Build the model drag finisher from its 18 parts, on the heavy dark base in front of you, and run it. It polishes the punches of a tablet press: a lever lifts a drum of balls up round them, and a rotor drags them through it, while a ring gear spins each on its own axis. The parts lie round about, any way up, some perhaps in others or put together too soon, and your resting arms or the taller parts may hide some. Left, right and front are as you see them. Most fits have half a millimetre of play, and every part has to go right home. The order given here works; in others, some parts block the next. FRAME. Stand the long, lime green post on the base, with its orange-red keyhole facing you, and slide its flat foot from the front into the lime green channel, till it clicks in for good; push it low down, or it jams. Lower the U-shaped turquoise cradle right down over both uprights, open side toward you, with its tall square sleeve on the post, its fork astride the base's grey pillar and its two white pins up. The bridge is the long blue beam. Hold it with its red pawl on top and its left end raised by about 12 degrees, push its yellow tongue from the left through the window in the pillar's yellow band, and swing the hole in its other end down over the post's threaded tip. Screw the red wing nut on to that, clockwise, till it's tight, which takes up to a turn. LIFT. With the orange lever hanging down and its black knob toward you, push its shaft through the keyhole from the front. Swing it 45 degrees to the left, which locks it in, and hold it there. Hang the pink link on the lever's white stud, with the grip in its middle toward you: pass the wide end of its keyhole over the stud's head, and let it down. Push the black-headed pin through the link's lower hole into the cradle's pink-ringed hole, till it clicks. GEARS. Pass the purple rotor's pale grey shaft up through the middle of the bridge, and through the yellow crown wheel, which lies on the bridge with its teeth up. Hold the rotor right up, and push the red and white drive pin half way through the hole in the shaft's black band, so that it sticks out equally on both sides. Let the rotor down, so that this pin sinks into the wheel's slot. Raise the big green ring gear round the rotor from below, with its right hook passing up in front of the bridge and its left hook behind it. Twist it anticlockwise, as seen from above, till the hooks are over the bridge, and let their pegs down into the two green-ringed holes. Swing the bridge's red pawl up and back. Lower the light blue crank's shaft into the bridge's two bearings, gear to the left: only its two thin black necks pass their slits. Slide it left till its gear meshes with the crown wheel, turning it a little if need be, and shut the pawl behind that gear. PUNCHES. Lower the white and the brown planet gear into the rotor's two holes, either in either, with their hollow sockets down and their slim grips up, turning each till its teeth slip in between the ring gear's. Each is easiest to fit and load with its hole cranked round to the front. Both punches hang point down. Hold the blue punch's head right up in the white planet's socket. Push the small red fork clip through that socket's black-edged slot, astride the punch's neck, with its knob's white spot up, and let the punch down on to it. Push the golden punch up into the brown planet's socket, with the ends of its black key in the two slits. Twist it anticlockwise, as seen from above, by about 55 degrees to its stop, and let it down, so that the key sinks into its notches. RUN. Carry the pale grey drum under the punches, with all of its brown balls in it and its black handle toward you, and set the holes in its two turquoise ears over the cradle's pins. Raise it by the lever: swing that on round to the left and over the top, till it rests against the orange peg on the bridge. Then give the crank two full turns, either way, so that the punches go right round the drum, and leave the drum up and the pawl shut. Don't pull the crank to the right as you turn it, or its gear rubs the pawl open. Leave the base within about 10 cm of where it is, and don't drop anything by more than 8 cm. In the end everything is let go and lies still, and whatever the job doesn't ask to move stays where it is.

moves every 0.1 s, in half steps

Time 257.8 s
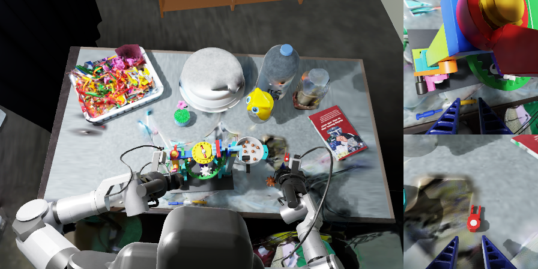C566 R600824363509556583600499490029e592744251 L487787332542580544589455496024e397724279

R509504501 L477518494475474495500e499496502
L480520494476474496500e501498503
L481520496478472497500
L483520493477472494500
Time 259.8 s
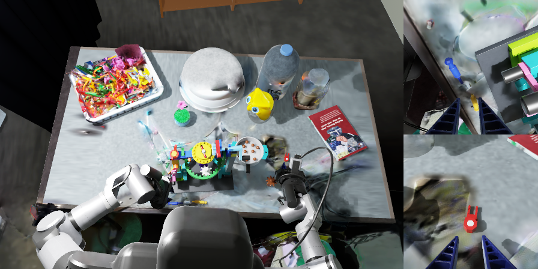C566 R601825363510555583599499489029e591745251 L479816320528596508523485596024e407738273

L502534487484470499500
L502530489487476498500
L503526492491480499500
L502520494493484500500
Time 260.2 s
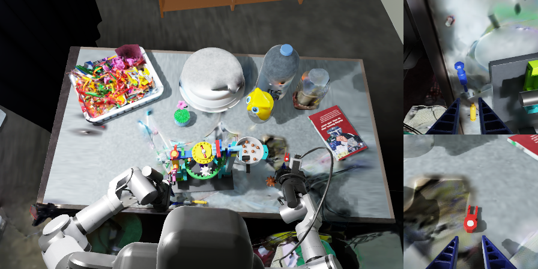C566 R601825363510555583599499489029e591745251 L479821318527596505506493600024e411741271

L503516492493488500500
L502512497496490499500
L501512496496490499500
L499510497496490499500
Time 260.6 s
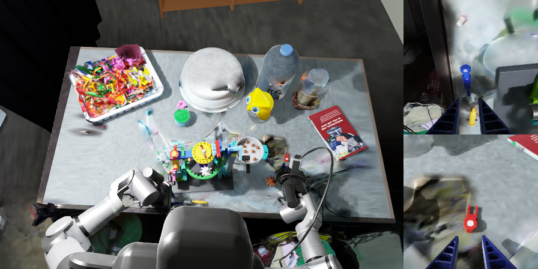C566 R601825363510555583599499489029e591745251 L480824317527596503499497600024e412743270

L501510498497492501500
L500506500
L501504498498496499500
L501506498
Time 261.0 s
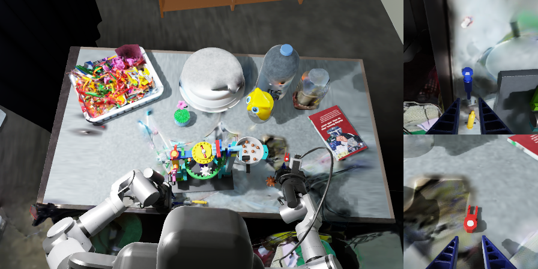C566 R601825363510555583599499489029e591745251 L480826317527596503495498600024e413744270

L501504498
hold
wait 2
R501512516 L506516499498498499500
R503524534 L512530501
